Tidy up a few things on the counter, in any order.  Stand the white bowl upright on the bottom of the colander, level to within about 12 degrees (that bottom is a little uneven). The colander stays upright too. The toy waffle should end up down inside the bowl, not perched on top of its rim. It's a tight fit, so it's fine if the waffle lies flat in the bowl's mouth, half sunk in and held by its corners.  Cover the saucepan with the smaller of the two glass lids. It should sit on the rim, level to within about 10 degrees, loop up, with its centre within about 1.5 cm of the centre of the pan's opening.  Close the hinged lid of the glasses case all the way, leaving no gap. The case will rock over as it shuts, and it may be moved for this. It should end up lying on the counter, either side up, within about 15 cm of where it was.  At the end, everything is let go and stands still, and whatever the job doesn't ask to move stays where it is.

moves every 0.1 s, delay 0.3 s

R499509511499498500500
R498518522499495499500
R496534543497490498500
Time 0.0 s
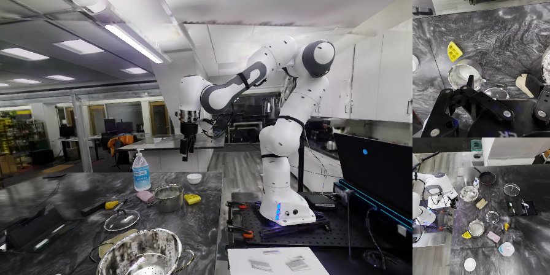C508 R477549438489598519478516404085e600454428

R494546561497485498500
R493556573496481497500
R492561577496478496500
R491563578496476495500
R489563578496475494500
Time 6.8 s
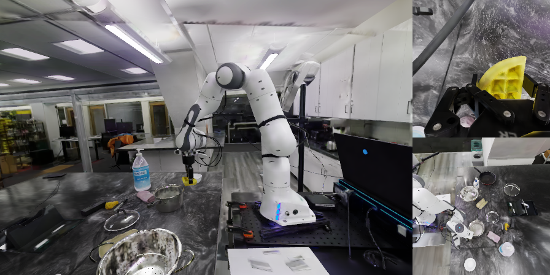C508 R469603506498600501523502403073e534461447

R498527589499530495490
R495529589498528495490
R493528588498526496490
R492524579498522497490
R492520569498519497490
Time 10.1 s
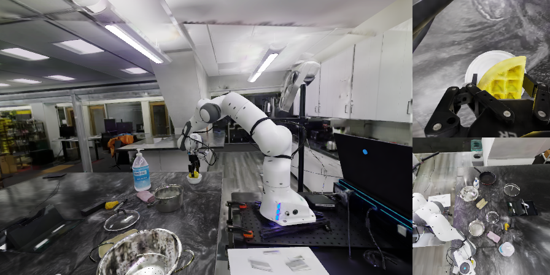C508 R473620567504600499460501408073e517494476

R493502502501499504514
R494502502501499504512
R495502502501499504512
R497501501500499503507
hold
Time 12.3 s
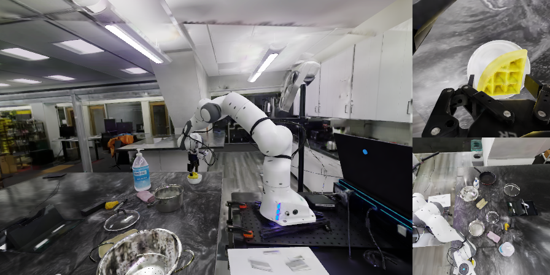C508 R471615570499600500459499409073e520493478

R526490525486529508469
R514502516489523506470
R504511509491518505479
R496512504494511502488
R493510501496507500500
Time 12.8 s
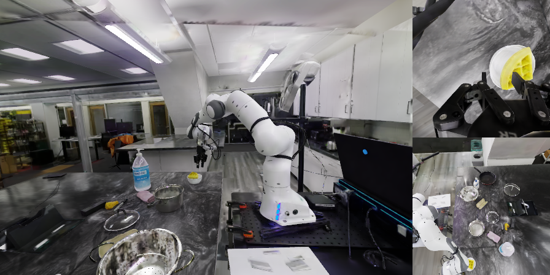C508 R484606579485598487434481428036e527491484

R493506501497504499500
R494502502498503499500
R496501503498503499500
R497501503498503499500
R498502502498502499500
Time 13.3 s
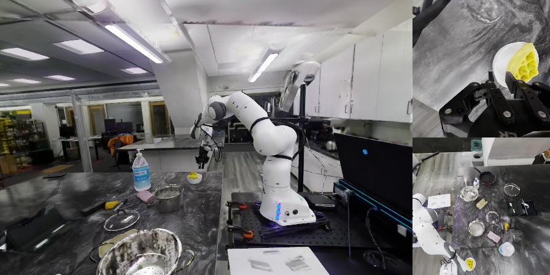C508 R484609580481597485429476434024e529493487

R499502501
R501502501
hold
hold
hold
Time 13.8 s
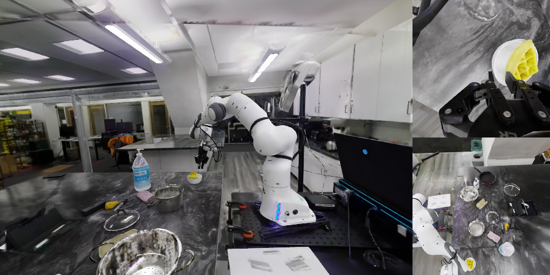C508 R483609580481597484427476436024e529494488

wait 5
R502506494500502499500
R504513490500505499500
R503523489500505499500
R500530490501504499500
R497532493502503500500
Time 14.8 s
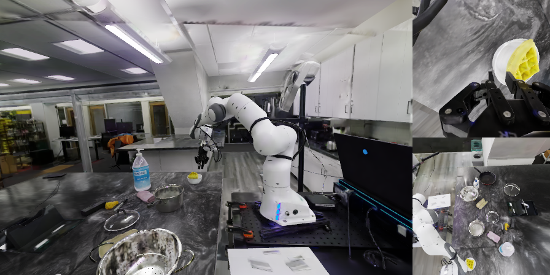C508 R483610580482597484427475436024e529495488

R496531495502502500500
R496527497502502501500
R496524499502502501500
R496516501503502502500
R497509502503502502500
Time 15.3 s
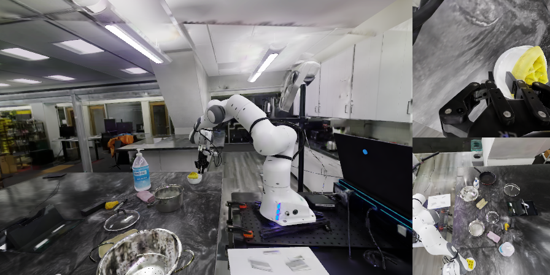C508 R483620576483597482425476438024e527497489

R498505503503502502500
R499502503502501502500
R499502503
R499502503
R500502502
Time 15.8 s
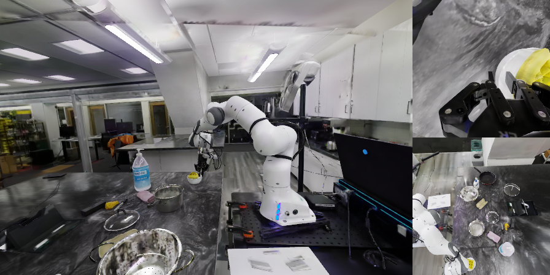C508 R482623576483597483425476439024e527499489

R501503501
R501502499
R501502499
hold
hold
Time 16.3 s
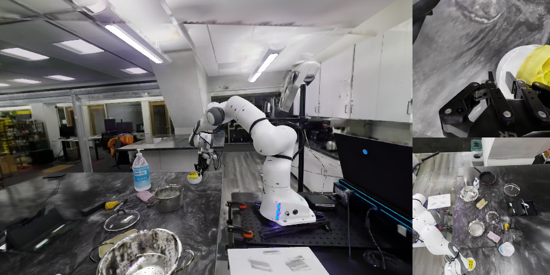C508 R482624577481597484424476440024e527499489

hold
hold
R500499500500500500476
R500499500500500500476
R500499500500500500478
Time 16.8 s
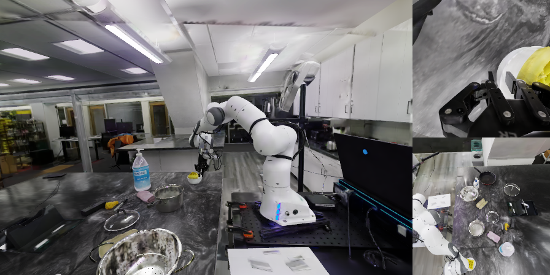C508 R482624576481597484425476439024e527499489

R500499500500500500488
R500499500500500499494
R500499500500500499494
R500499500500500499495
hold
